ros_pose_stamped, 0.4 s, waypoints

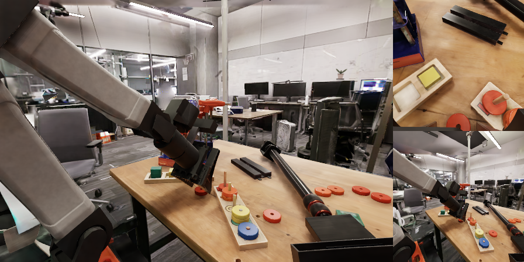R 300 54 18, 72 13 -68, 18 -98 0, 58. Camera -11 -314 276, 63 75 -21, 76 -64 -3
pose: {position: {x: 0.3004, y: 0.0544, z: 0.0183}, orientation: {x: -0.913, y: -0.083, z: -0.398, w: 0.034}}
gripper: {position: 0.0584}

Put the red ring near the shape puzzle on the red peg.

pose: {position: {x: 0.2991, y: 0.0542, z: 0.0162}, orientation: {x: -0.914, y: -0.082, z: -0.396, w: 0.035}}
gripper: {position: 0.0587}
